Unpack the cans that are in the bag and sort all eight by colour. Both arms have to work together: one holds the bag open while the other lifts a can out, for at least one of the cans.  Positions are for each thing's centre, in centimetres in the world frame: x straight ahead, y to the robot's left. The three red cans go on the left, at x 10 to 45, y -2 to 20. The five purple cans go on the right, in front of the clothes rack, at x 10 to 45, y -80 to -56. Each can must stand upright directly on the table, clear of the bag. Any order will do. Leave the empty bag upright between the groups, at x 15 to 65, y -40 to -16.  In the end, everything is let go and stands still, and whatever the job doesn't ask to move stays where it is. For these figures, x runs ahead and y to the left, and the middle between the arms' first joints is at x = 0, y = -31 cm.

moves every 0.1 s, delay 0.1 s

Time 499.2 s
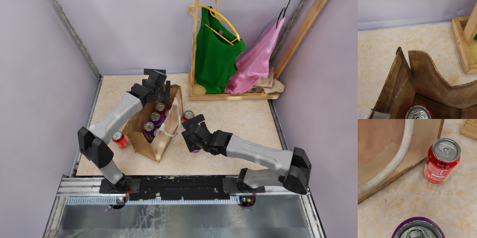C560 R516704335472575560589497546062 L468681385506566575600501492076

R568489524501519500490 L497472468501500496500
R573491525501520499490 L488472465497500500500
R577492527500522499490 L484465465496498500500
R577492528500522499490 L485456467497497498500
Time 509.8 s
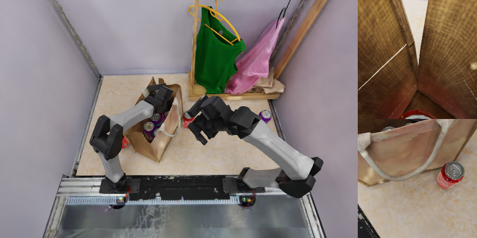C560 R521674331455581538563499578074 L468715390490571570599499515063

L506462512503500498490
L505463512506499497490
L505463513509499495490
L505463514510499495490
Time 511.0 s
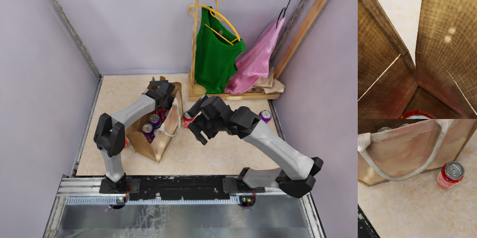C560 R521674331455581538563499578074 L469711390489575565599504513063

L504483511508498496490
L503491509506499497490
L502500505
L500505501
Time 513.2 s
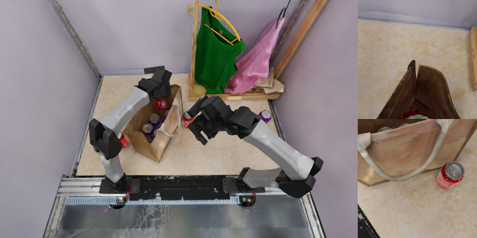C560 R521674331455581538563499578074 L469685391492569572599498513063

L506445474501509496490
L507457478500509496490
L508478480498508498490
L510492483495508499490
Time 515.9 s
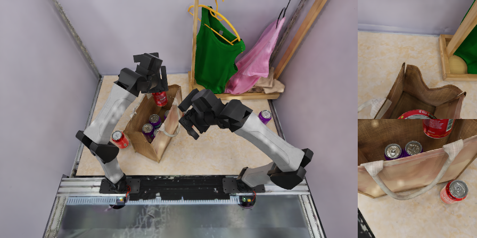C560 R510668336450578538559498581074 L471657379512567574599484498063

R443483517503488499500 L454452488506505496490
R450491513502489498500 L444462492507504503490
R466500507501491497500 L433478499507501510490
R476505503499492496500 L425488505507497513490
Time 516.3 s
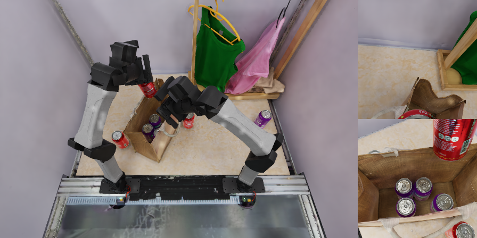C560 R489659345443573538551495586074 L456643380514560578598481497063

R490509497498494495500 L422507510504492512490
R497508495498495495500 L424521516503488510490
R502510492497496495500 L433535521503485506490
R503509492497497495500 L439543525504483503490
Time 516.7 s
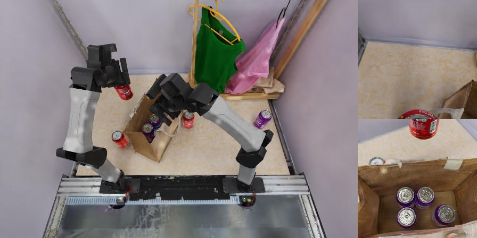C560 R484659347442572537548494587074 L430649380496565576599494511063

R502510492497497495500 L443547525506482501490
R502509493497497496500 L443546525509481500490
R501509494497497496500 L445547523511480500490
R501507496498498497500 L447548521512479500490
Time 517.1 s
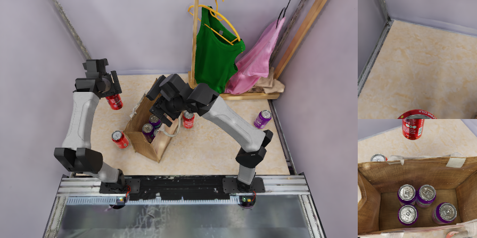C560 R484660345443574535547494588074 L412673383481571567596498529063

R501505498 L454546519512481501490
L459545516512482501490
L467538515512485501490
L473535514511487501490
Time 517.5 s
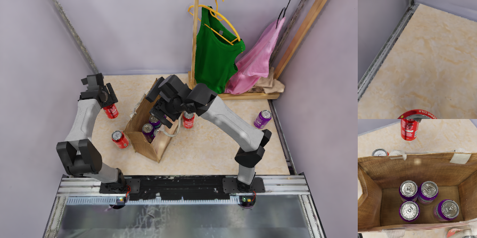C560 R485661345444576533545494589074 L399695383470573562590499544063

L481530512509491501490
L486529511507493501490
L490528509505495501490
L492527507504495501490
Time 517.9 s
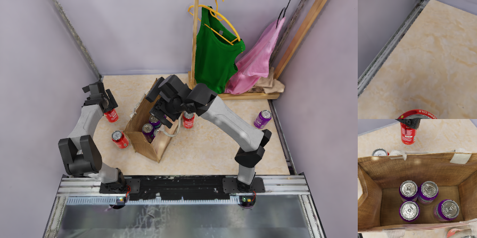C560 R485661345444576533545494589074 L396706384467571562587498549063

L492525503503495500490
L493523500501495500490
L493516501502495500490
L493510502502495501490
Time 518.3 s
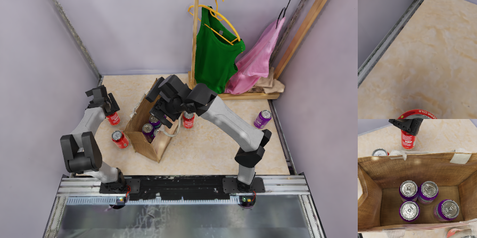C560 R485661345444576533545494589074 L396713383467572561587499549063

L492506502503495501490
L492505502503496501490
L493506502502496501490
L493506501502496500490
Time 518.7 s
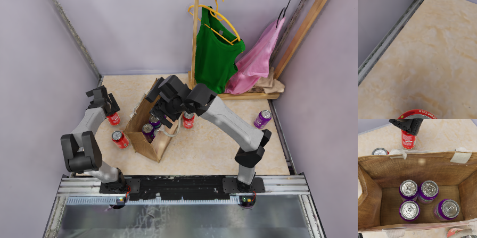C560 R485662345444576533545494589074 L396714384466571562587498549063

R500498500 L494505500501496500490
R500498500 L495503500501497500490
R500498500 L497501500
R500498500
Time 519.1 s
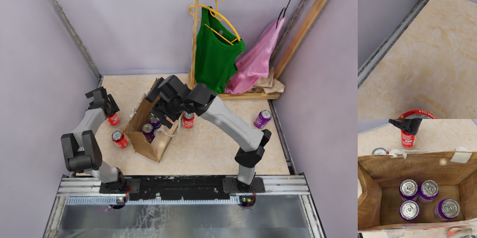C560 R485662345445576533545494589074 L394715384464571561585498552063

R500497500
R500497501
R500497501
R500497500
R486500505501498503500 L501505500
R473503509501496504500 L500509499
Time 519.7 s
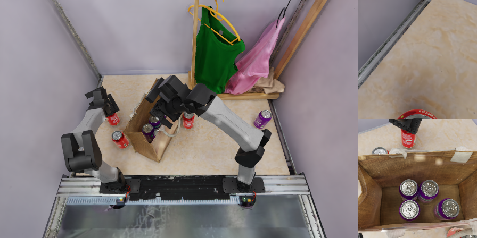C560 R485662345444576533545494589074 L394715384464570562585498553063

R461518513500495502500 L501508500500500500514
R452535517498494500500 L501507499499500500513
R457556515495496495500 L501508497497500500511
R466567511493497492500 L503510494496501499500
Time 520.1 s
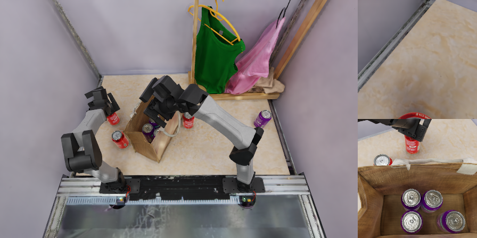C560 R476667348442576531542495591074 L393714386463567564585496553075

R479571506493499491500 L505505485492501498500
R486573503493500490500 L507500479490501498500
R490569502494501492500 L509488474489501498500
R491566502495501493500 L511476471490500498500
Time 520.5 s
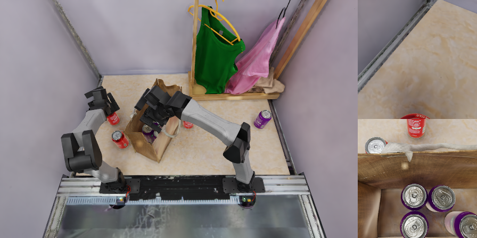C560 R471683349446580526541498591073 L393715385463568563585497553074

R503576496492501486500 L517457466489506497500
R515588491489501479500 L522446460487511497500
R523587488486501476500 L529436451485521495500
R529582485485502474500 L536433443483529494500
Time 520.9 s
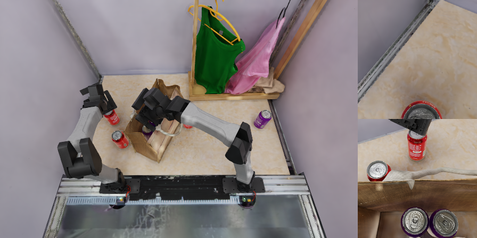C560 R463685352437571531541497591073 L394701380463570561585499553074

R531575485485502474500 L536439442483532493500
R532572484485502474500 L534447443484531493500
R532572484485502474500 L528464452486525494500
R532571484485502474500 L521477459488519495500
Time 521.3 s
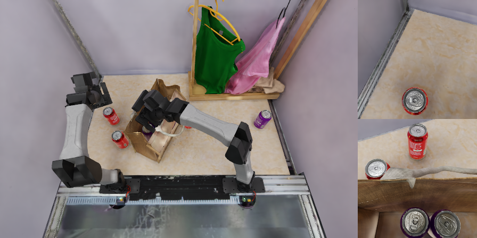C560 R462687353437571531540497591073 L400677372479572566595499532074

R531578485485502474500 L517492466489514496500
R529584486485502474500 L515499472490510496500
R529590486485502474500 L513502476492508497500
R531593485485502473500 L512500479494507497500
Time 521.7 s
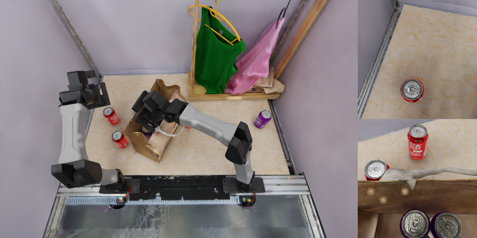C560 R461688353436570531540496592073 L402674368485576564597499524074

R533593484484503473500 L511499482495507497500
R535591484484503473500 L511499482495506497500
R536589483484503472500 L509498483495505498500
R538588482483503472500 L506498486496503498500
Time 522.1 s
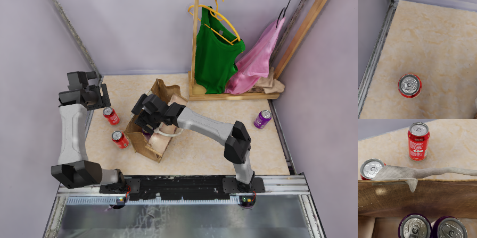C560 R459694354435569531539496592073 L403674366488577562598498520074

R540584480483503471500 L504499491497502499500
R543579480483504471500 L502502495
R544576479483504471500 L501503498
R544574479483504472500 L500502500
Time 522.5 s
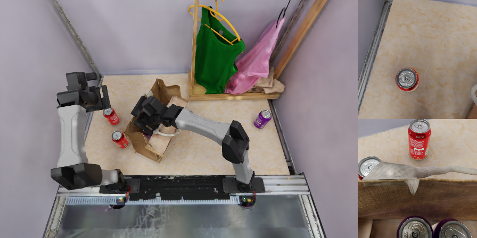C560 R458697355435569531539495592073 L405673363491579561598497518074

R544573479482504472500
R544572478482504472500
R544572478482504472500
R544572478483504472500
R544572478483504472500
R544572478483504472500
R544571478483504472500
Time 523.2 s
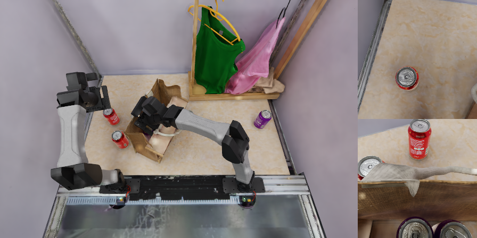C560 R458698355435569531539495592073 L405673363491579560598497518074

R544571479483504472500
R544571479482504472500
R544571479482504472500
R544570478483504472500
R543570478483504472500
R544570478483504472500
R544570479483504472500
R544570479482504472500
R544570478482504472500
R500500500500500500500 L500500500
hold
R504505499
R513516496496501492500
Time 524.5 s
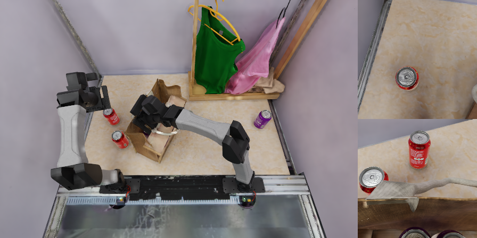C560 R454694356430563533539495592073 L405673363491579560598497518074

R517526495495501488500
R519531494494501487500
R519531494494500486500
R519531493494500486500
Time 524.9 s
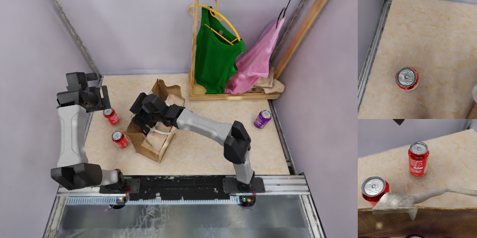C560 R453691356428560534540495592073 L405673363491579560598497518074

R524525490491501483500
R530520486488502480500
R533508484486503479500
R534501483485504479500
R534491482485504479500
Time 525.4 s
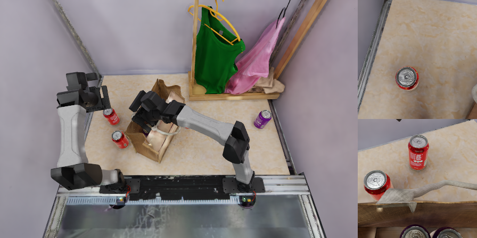C560 R457688355434568532540496592073 L405673363491579560598497518074

R534482483486504480500
R530464487491504486500
R529450489494504492500
R526447492500503502500
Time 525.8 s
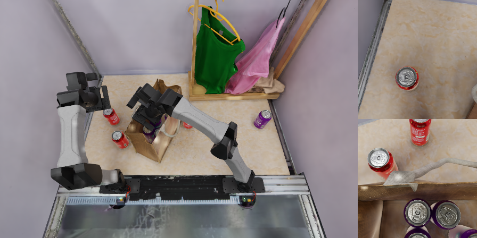C560 R464680351448582524540499592073 L405673363491579560598497518074

R522468494500503502500
R520490494498503498500
R511497497498503498500
R505494500
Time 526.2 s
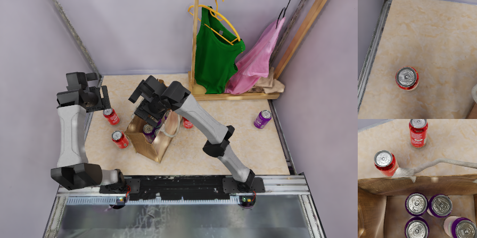C560 R470672349448582524541499591073 L405673363491579560598497518074

R501492503501502503500
R500491503501502504500
R499490504501502504500
R498492503501502504500
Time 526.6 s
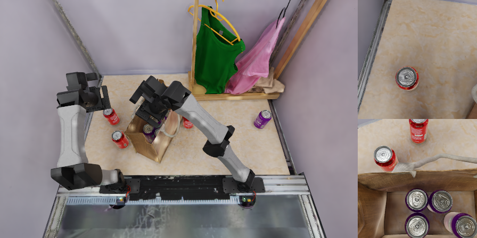C560 R471671348449583524541499591073 L405673363491579560598497518074

R498495502500502503500
R497496501
R497496501
R498497501
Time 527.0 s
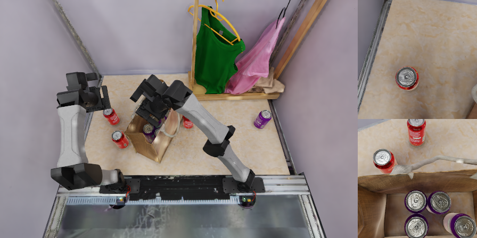C560 R471670349448582525542500591073 L405673363491579560598497518074

R498497501
R498497501
R498498502
R498498501
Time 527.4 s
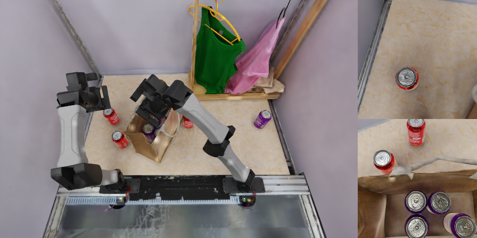C560 R471670349448582525543500590073 L405673363491579560598497518074

R498499501
R498499501
R498500501
hold
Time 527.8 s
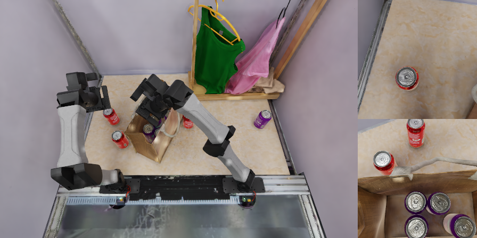C560 R471670349447581525543500590073 L405673363491579560598497518074

R498501501
R498501501
R499502501
R499502501
R499502501
R490502505502500502500
R483503510504499505500
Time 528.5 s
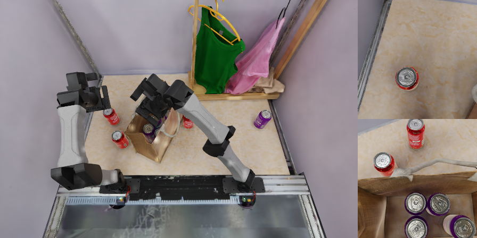C560 R470669349447581526543500590073 L405673363491579560598497518074

R482509510504499505500
R484513507502499502500
R495514501
R499508498
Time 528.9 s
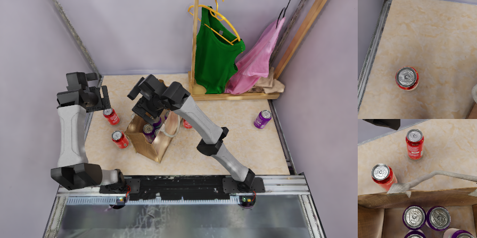C560 R465672353443577528543499590073 L405673363491579560598497518074

R502502497
R502500497
R502501496
R502501497
R502501497
R503501498
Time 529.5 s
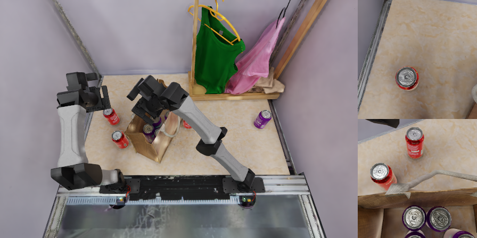C560 R464672353443577528543499590073 L405673363491579560598497518074

R503502498
R503502498
R503502498
R502502498
R503502499
R503502499
R502502499
R501504499
R499506501499500498500
R496510502498500497500
R494515503498500496500
R491511504499500499500
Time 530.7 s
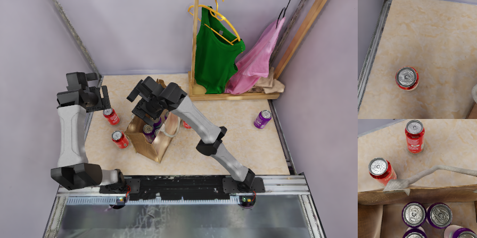C560 R465678352448582525543500590073 L405673363491579560598497518074

R486498507503500505500
R485500507504500506500
R486509506503500505500
R489520504502500503500
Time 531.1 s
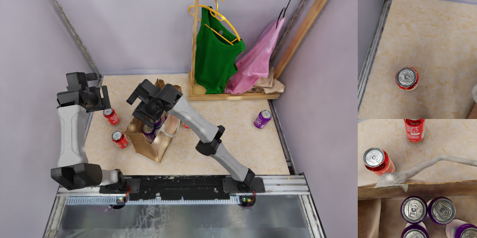C560 R464681353449583524543500590073 L405673363491579560598497518074

R500532497498500497500
R505535493498500496500
R509534490498500497500
R511534489
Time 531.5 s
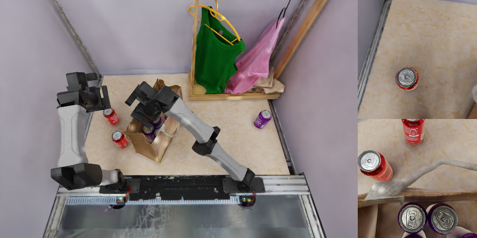C560 R462686355451584524543499590073 L405673363491579560598497518074

R512533488
R513533489
R513532489
R512529490
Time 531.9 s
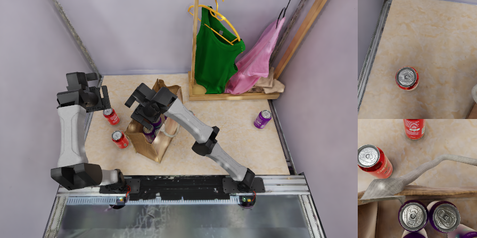C560 R462688354454586522543499590073 L405673363491579560598497518074

R513527491
R513525492501500503500
R513524492501500504500
R513523492501501504500
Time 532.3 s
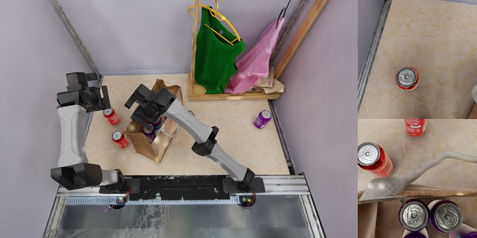C560 R462689353454586522542500591073 L405673363491579560598497518074

R513523492501500504500
R513523492501500504500
R513523492501500504500
R513523492502500504500
R513523492502500504500
R513523492502500504500
R513523492502500504500
R513523492502500504500
R498497502500500500500
R494492504501500501500
R492488505503500505500
R484469511509500515500
R482461512511501519500
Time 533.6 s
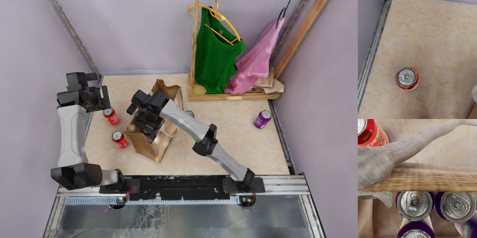C560 R467700351469594513542501591073 L405673363491579560598497518074

R484464512511501520500
R483467512512501522500
R473465519515501527500
R470468520516501527500
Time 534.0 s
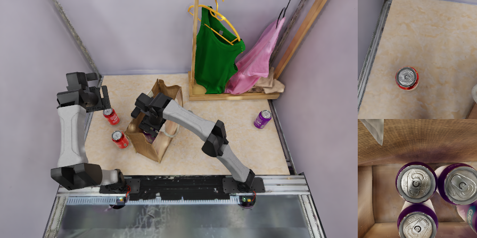C560 R473702347473596511543502590073 L405673363491579560598497518074

R474473518514501525500
R473470518513501523500
R471466520512501521500
R470463520512501521500
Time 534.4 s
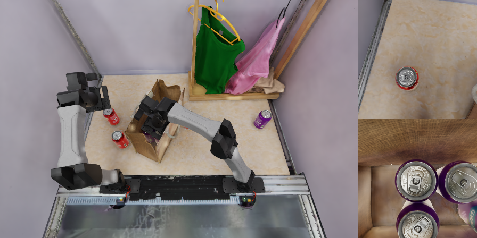C560 R474704347468594513542501591073 L405673363491579560598497518074

R472463518511501520500
R473464518511501519500
R475464517510501518500
R477466515510501517500
